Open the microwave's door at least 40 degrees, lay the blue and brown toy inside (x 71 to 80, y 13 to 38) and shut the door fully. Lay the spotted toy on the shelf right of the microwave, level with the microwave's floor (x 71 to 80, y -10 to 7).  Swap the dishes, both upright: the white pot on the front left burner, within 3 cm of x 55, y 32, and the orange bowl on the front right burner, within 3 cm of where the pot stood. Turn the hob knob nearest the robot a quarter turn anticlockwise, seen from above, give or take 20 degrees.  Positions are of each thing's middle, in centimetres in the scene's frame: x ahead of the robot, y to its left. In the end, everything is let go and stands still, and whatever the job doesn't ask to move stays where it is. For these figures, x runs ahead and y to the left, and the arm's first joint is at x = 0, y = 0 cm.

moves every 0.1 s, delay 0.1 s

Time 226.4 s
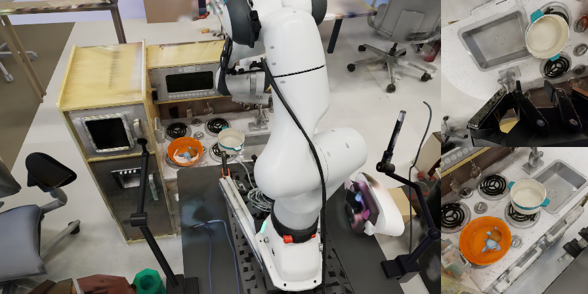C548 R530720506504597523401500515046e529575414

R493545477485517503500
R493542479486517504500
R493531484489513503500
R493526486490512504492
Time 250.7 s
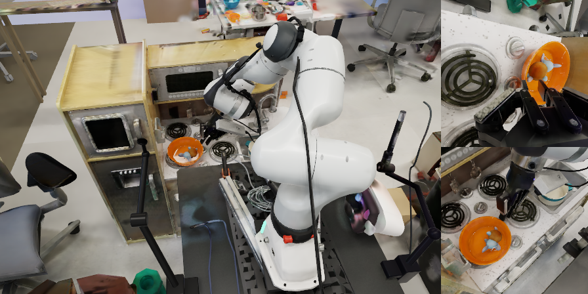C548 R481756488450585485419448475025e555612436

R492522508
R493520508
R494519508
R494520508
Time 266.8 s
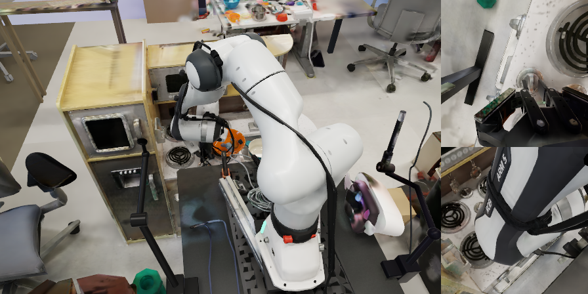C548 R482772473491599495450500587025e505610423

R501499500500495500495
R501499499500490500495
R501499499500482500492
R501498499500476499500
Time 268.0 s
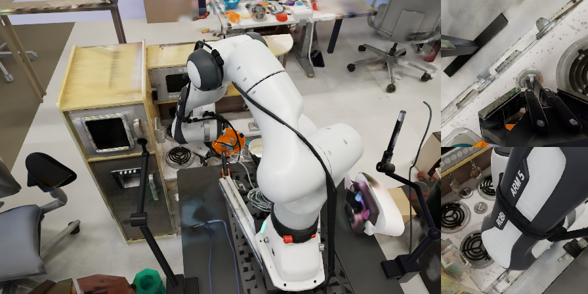C548 R482772473496600494413500549012e506610423

R502498500498469499500
R502499500499469499500
R502499499499469499500
R502499499499469499500
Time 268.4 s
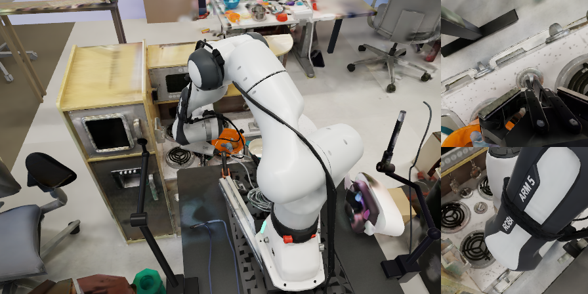C548 R482772473499600493403500523012e507610423

R502499499498469499500
R502499499498469499500
R502499499498469499500
R502499499499469499500
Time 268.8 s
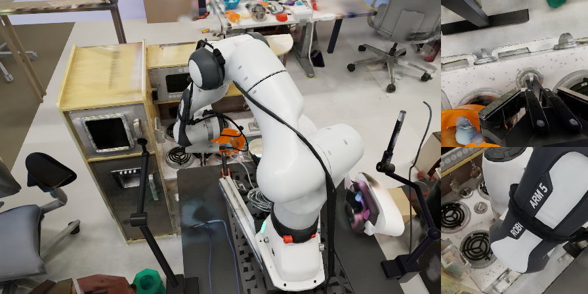C548 R482772473501600494400501496012e507610424

R503499499499469499500
R503499499499469499500
R503499499499469499500
R503499499499469499500
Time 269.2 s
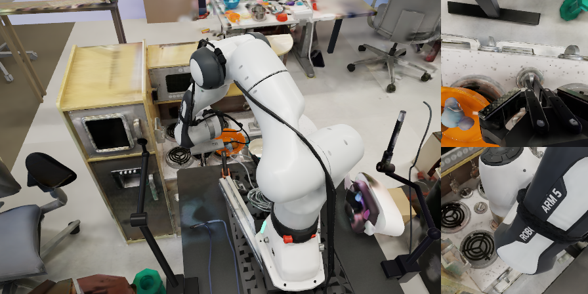C548 R482772473503600495405501469012e508610424

R503499499499476500500
R503499499499484500500
R503500500499490500500
R503500500500493499500
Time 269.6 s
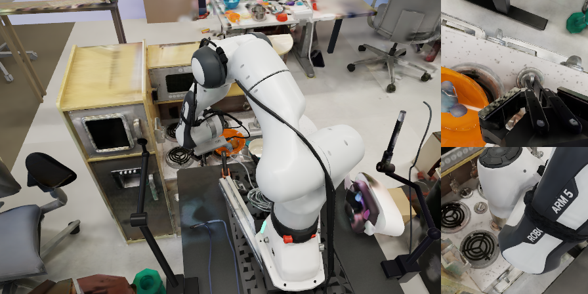C548 R482772473504600495412501452012e509610425

R503499500500494499500
R503500500500495499500
R503500500500496499500
R502500500
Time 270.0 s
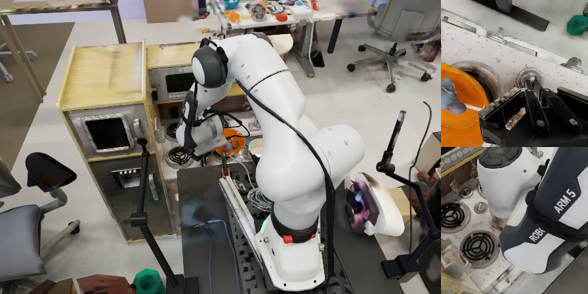C548 R482772473504600495414501448012e509610425

R502500500
R502500500
R502499500
R502500500
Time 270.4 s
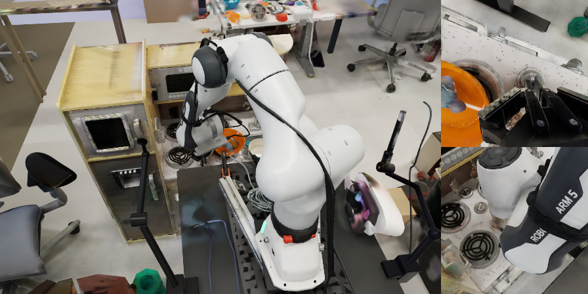C548 R482772473504600495415501447012e510610425

R502500500
R502499499
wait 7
R501484499
R501469499
R505446501
R509426501500501500500
R521432504500503501500
R534446506500505502500
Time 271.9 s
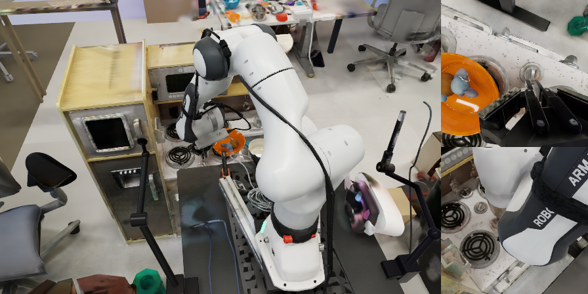C548 R483761476505600496415502448012e512602423

R544464507500506503500
R536480504500504503500
R534489506501504503500
R530493509502505504500
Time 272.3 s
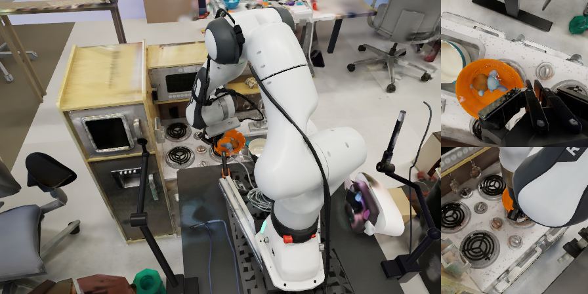C548 R495751479504600496412502452012e519592423

R532494513503506505500
R525494512504505505500
R527493514504505505506
R528493515504505506506
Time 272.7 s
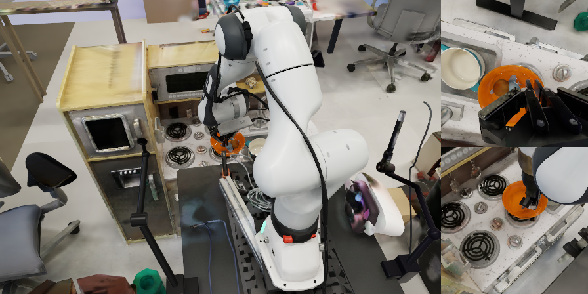C548 R507751482503600497410502457012e526592425

R531493517504506506505
R524493515504505506500
R525493516504505506500
R526493517505506506500
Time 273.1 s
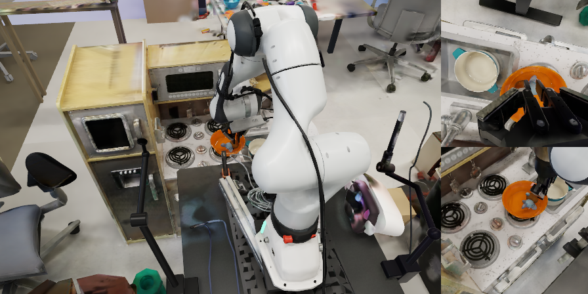C548 R519751487501600499408501462018e533592427

R530494519505506506500
R523494516504505505500
R525495517504505505509
R526495519505506505509
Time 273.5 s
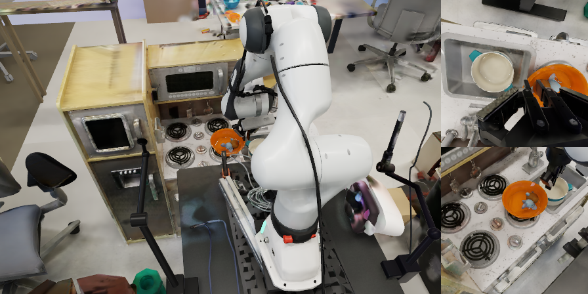C548 R530751491499600501406500467018e540592428

R529496523506507506507
R523496521505506505500
R526499523505506505504
R527503524506506505500
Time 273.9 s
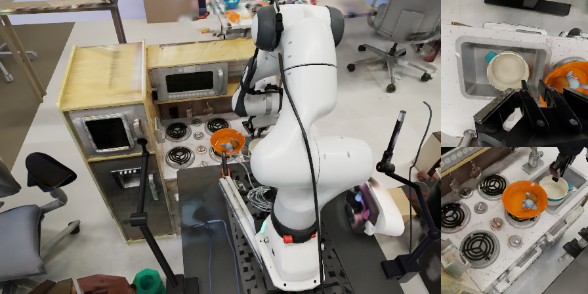C548 R541750494498600503404499472027e548592429

R531506526506506505505
R524507523506505505500
R525515522505504505500
R524521521505504504500
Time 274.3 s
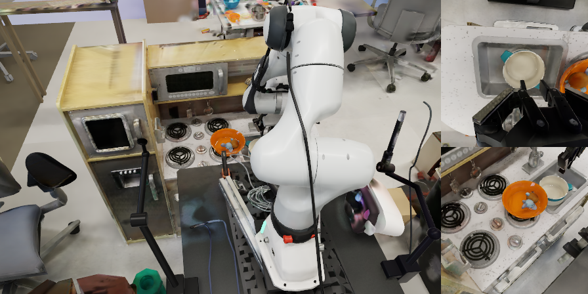C548 R551750498496600506403497477031e555594430

R524525521505504504500
R519524520505504504500
R514524518505503504505
R509523517505502503505
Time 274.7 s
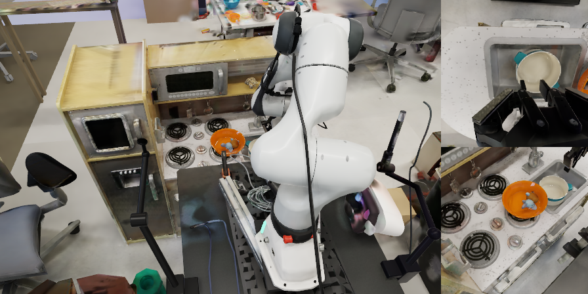C548 R560756499495600506402496480032e561599431

R505521516505501503500
R503519515505501503500
R501514515505501502500
R500512514504501502500
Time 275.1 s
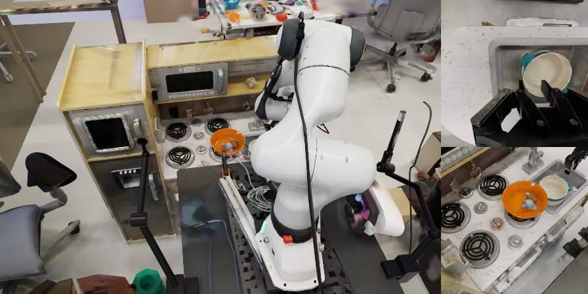C548 R564761500495600507402496481036e564604433

R500510514504501502500
R500510513504501502500
R501510512504501502500
R501510512504501502500
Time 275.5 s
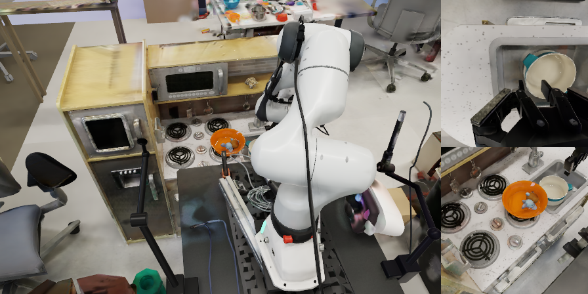C548 R565764500494600507402496481036e565606433

R501510512504501502500
R500507512504501502500
R499505512504501502500
R498503512505500502500
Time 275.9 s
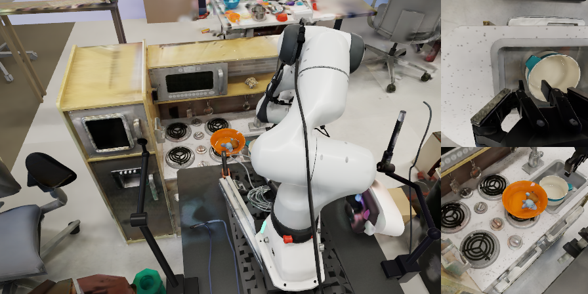C548 R566766500494600507402496481036e565608434

R497502512505500502500
R497502512504500502500
R497502509503501502500
R498502507
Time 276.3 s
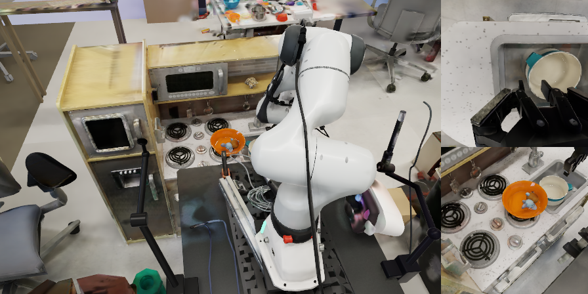C548 R566766502494599509402495481036e566609434

R499502504
hold
hold
hold
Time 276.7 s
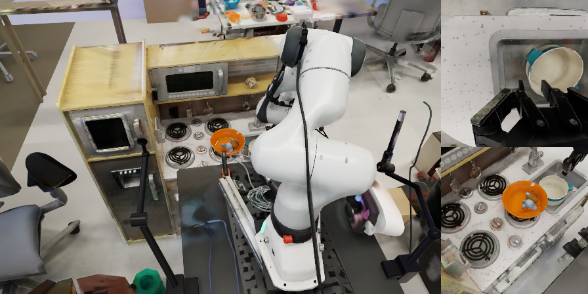C548 R565767504492599511402495482036e567611434

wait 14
R497511501
R495521502
R495524503
R495529505
R497529507
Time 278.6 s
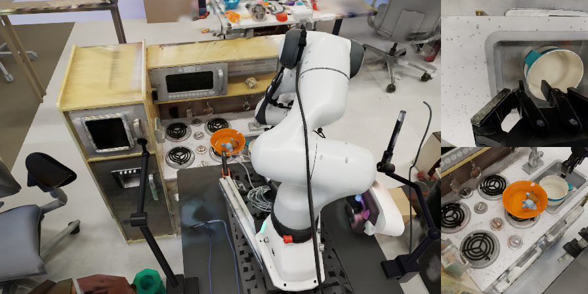C548 R564770503492599510402494481036e566613435

R499528508
R500525508
R501519508
R502517508
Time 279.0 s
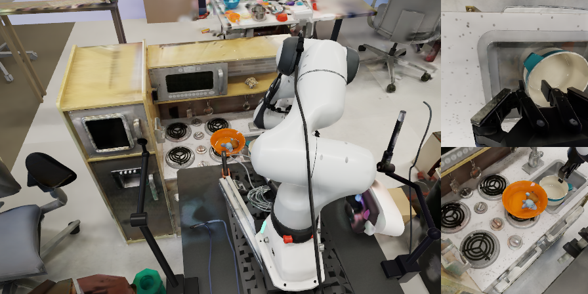C548 R563776503492599510402493481036e566618436

R502515508
R502515507
R501514506
R501514505
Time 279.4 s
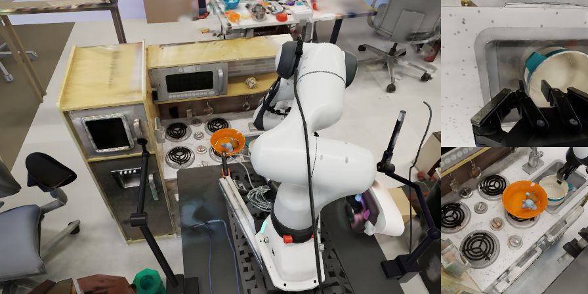C548 R562779504491599510402493481036e566621436

R501514505
R502512505
R502510505
R503508504
